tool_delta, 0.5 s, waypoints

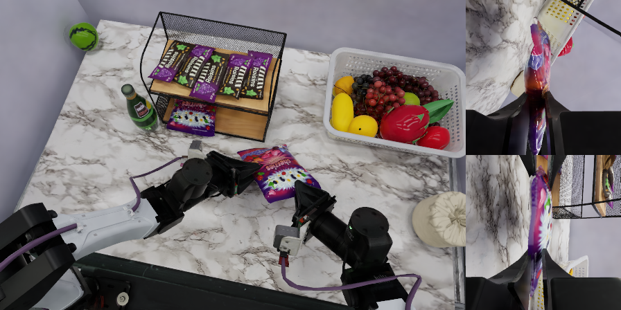R 134 646 148, -65 36 67, 4 -87 50, 11. L 44 669 202, 71 42 57, 6 -84 54, 15. Camera 779, -1 94 33, 100 1 0

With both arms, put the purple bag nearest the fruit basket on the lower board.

R514501505497494502489 L508493480500499501485
